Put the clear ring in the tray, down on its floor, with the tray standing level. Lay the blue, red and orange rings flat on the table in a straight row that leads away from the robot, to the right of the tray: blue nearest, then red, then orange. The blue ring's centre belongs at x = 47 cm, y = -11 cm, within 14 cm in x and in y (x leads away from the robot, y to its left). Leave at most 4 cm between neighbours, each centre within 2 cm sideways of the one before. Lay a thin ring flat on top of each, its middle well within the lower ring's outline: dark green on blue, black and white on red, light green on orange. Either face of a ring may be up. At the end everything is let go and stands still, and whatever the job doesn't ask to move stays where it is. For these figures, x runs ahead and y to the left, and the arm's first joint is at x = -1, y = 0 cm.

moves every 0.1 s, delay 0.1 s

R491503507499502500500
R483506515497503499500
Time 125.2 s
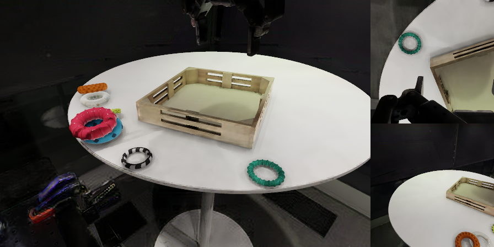C532 R518524336508599509431499572088e414422270

R464512531495506498488
R449517544493507497488
R439521551492508496482
R436522553492509496492
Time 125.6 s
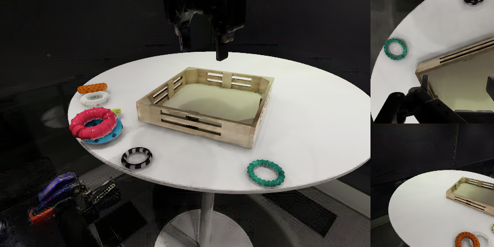C532 R504528347508600503435503576076e413421272

R438522552492510495485
R441522552492510495493
R442523552491510496486
R442523553491510496492
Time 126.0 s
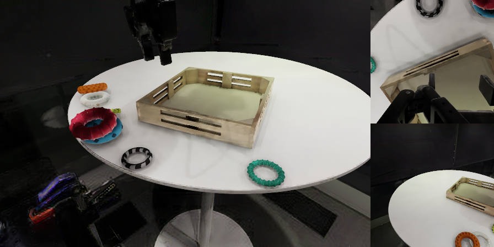C532 R484535363512599495441511580059e412421278

R443522555491510497486
R443521556490511497492
R443521558490511498492
R442521560490511498500
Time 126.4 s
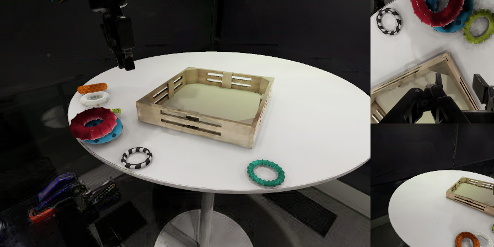C532 R464542379515598486449520584044e418422289

R442522561490511498500
R442523562489511498500
R442524563489511498500
R441525564489511498500
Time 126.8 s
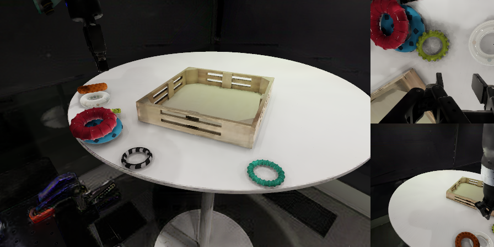C532 R445548394515596477457528586043e426426305

R453521554491509499500
R466517543493508499500
R484510528495506499500
R497503516496504498500
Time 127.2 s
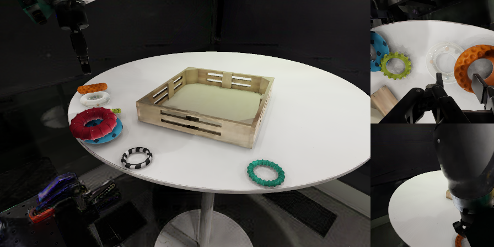C532 R431554407513594469463533587043e432433321

R503498509498503498500
R504496505498502497500
R504495502499501497500
R503496501499501497500
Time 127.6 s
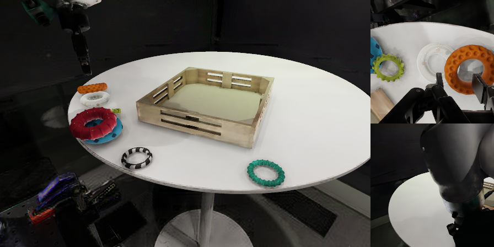C532 R431554409513594468464534587043e434435324

R502497501
hold
hold
hold
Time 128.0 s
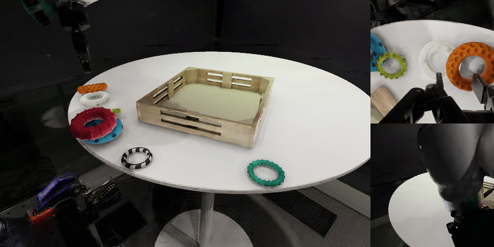C532 R431553409514594468465535587043e434436325

hold
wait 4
R501511497500500502500
R503521493500500504500
R503528491501500505500
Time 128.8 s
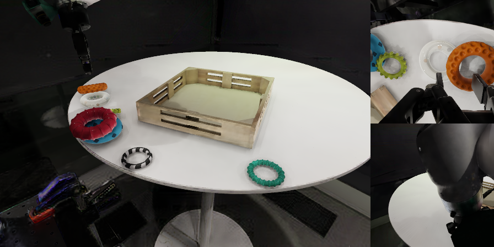C532 R432555409514593467466536587043e434436326

R503532490502500505500
R501529491502499505500
R501524492502499504500
R500517494502499503500
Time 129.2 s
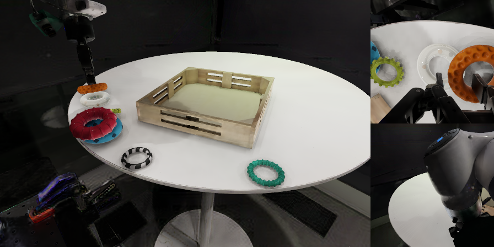C532 R433563406511593466466536587043e436438327

R500512496503498502500
R500507498503498502500
R500505499503498502500
R501503499503499502500
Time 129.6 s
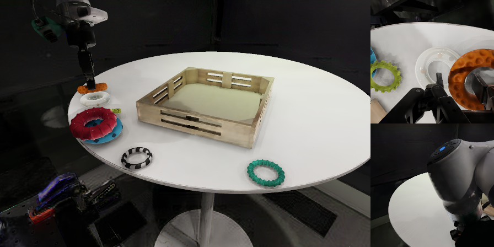C532 R433565405511593466466536587043e436438328

R501503499503499502500
R501504499503499502460
R501503497502499501460
R500501497501498501461
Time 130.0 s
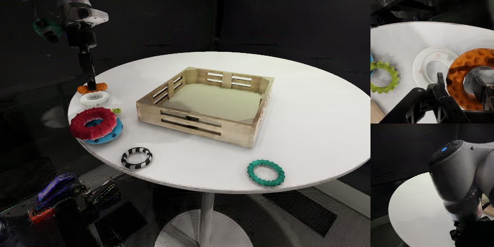C532 R433567406510594467466534588031e436438327

R500498497501498501470
R499489501501499500479
R497481503500499500484
R497467508500500500484
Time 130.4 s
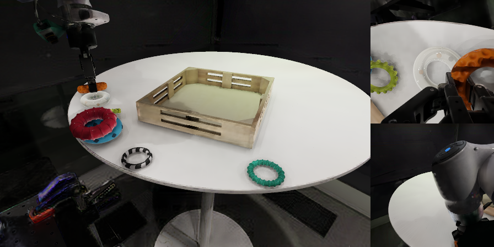C532 R433566406510594469464533587017e436437326

R496457510499500500484
R517449503500507500490
R538447495501513500490
R562460484502518500490
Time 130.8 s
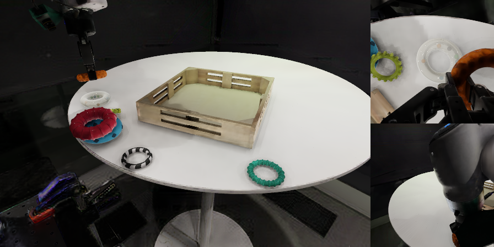C532 R437555408511595471468530590016e435434322

R577473476502520500490
R582487471502521501490
R580495470503521501490
R577499474504521501490
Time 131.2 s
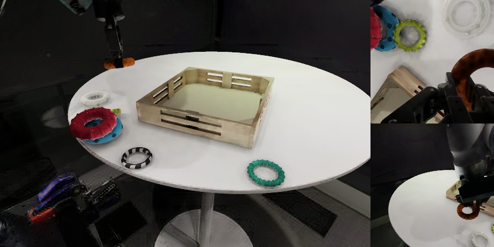C532 R463548401507596473487528595016e438431314

R576500476505521500490
R576499478505521500490
R576499479506521500490
R577499480506521500490
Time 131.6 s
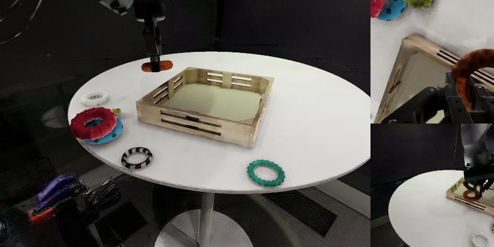C532 R489549393503597477508523597016e443430310

R578498482506521500490
R579498485506521501490
R581500488506521501490
R583503490506521501490
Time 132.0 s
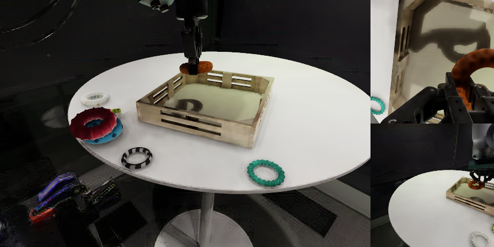C532 R514546383502598482529517594016e448431308

R585506491506520501490
R586508492506520501490
R587509493506521501490
R588509493506521501490
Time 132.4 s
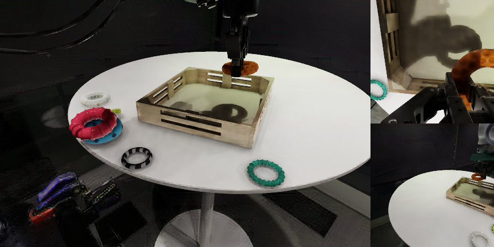C532 R539546376501599488548510587016e457436308

R589509493506521501490
R589516493505521501490
R587523493505522502490
R581540494505522502490
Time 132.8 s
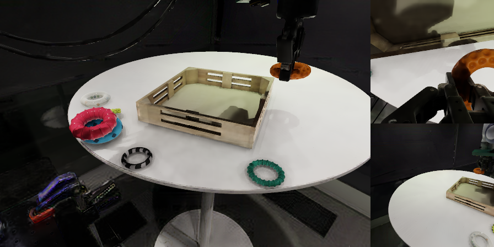C532 R566547369502600495564502577016e469445309

R576553496504523503490
R559552500503519503490
R544546505502516503490
R525530511501511503490
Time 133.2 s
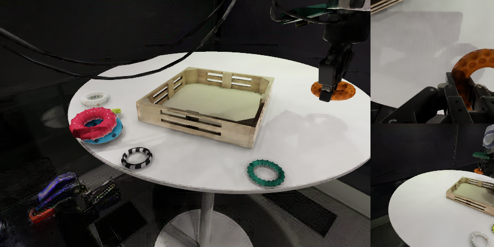C532 R584558364502600499575499566016e480457311

R512516514501507503490
R503506513500505503490
R498503511500504503490
R496503510499504503490
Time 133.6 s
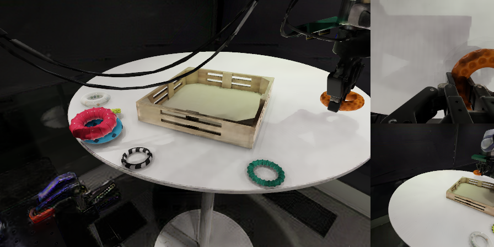C532 R590562365503600501578497563016e484465312

R494505509499504504490
R496505508499503503490
R500503506
R503501503
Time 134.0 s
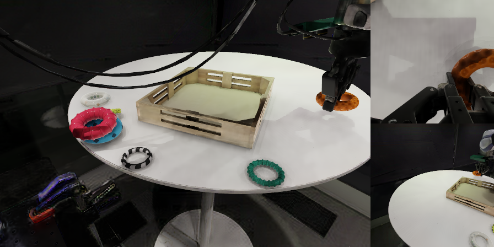C532 R587564367499600500579501561016e485466313

R504499500
R503498499
R501498498
R499498499
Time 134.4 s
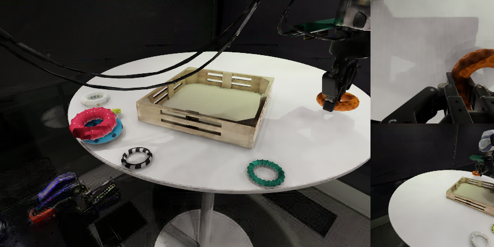C532 R589564367500600500580501560016e485468314

hold
R498499499
R498499499
R498500499
R498499499
R498499499
R498500499
R498500499
R498500499
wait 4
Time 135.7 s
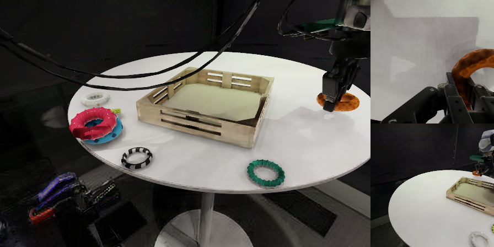C532 R588564367499600500580501560016e485468314

R500498500
hold
hold
hold
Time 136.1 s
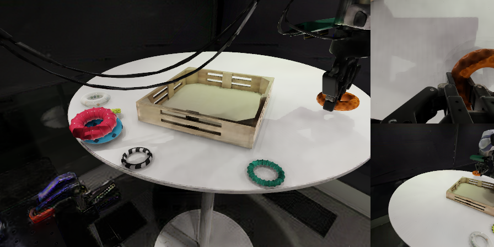C532 R588563367499600500580501560016e485468314

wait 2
R501510501
R501519501
R502524501
R504526502
R506522503
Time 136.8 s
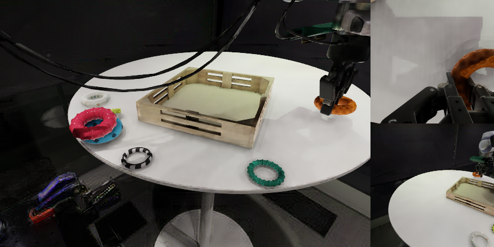C532 R587567366498600499580502560016e485468314

R507518503
R507513503
R507511503
R507510503501500498514
